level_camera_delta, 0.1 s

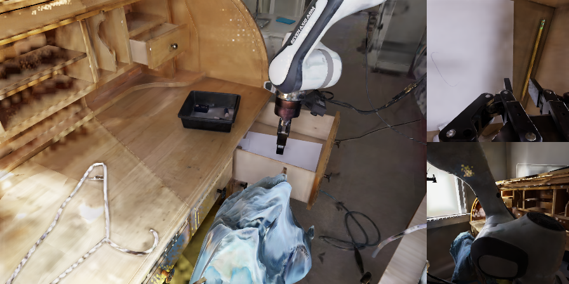R 208 587 744, -5 99 -15, -27 -16 -95, 30. Camera 525, 0 60 80, 100 0 0

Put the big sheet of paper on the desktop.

R487526507501499501500
